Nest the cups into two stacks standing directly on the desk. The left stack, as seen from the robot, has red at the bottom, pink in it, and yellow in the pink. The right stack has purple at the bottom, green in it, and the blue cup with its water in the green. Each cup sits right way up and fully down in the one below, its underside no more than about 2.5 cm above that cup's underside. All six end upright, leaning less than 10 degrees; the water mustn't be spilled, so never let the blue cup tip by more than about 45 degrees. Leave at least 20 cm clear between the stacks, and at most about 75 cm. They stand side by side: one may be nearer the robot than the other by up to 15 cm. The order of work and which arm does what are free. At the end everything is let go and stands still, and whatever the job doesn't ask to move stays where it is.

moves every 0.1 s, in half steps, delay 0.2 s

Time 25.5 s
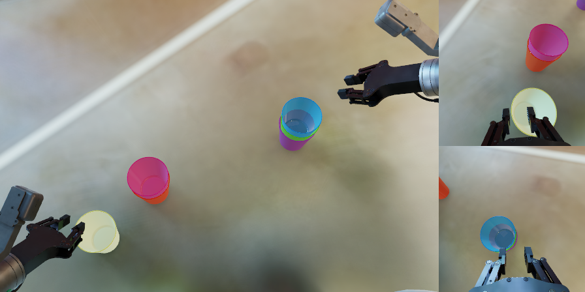C568 R556676352434570527548512587026e626639260 L435700294538570561590488458026e401619182

Re508488501 L493502493
L495500495
hold
hold
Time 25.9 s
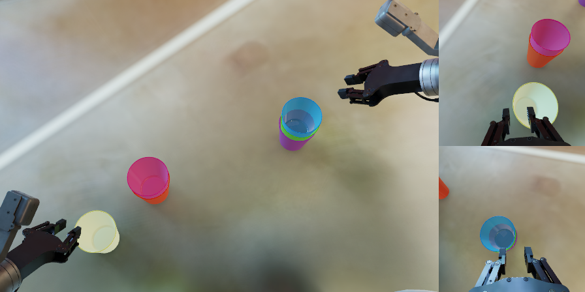C568 R556676352434571527548512587026e627638260 L433701293537570561590488458026e401619181

hold
hold
hold
hold
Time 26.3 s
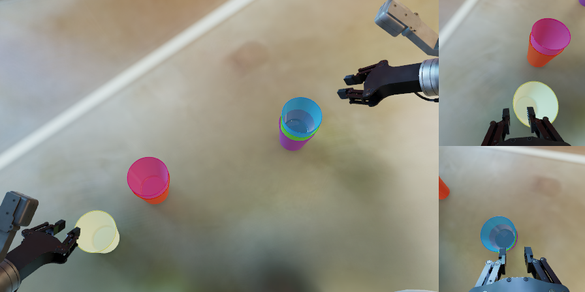C568 R556676352434570527548512587026e627638260 L433701293537570561590488458026e401619181

hold
L502516509
L505528515
L505530515
L503522515
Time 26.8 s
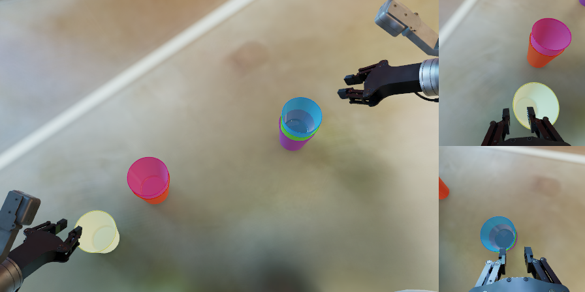C568 R556676352434570527548512587026e627638260 L434703294537570561590488458026e401620182

L502518513
L502516509
L503514507
L503514507
